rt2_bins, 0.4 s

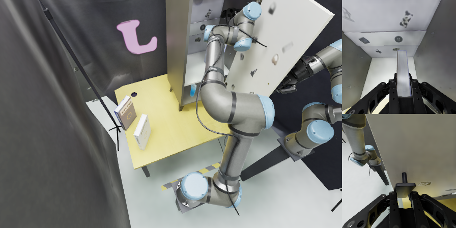R 258 -165 522, 13 69 -71, 98 -18 0, 31. L 693 -92 567, 62 -2 -78, -4 -100 -1, 33. Camera -84 528 1173, 50 -20 -84, -36 -93 0

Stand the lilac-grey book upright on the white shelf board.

0 128 128 128 128 128 128 254 128 128 124 128 128 128 254
